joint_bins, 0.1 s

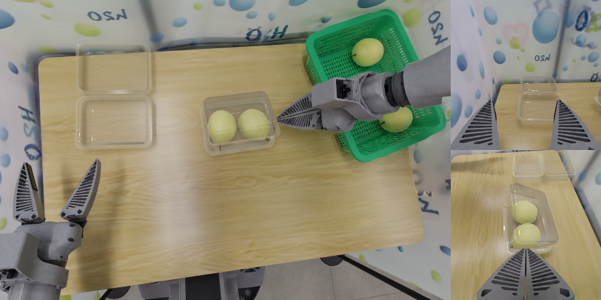R joints 73 -83 -142 -116 37 -18 54, 421 -213 107, 3 50 -87, 100 -6 0, 0. L joints 128 -3 -8 -163 -5 18 -6, 339 256 157, 92 -1 -39, -1 -100 0, 119. Base. Camera 290 -6 712, 11 -11 -99, -7 -99 10

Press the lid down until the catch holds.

145 125 121 121 134 109 128 1 128 128 128 128 128 128 128 253 128 128 128
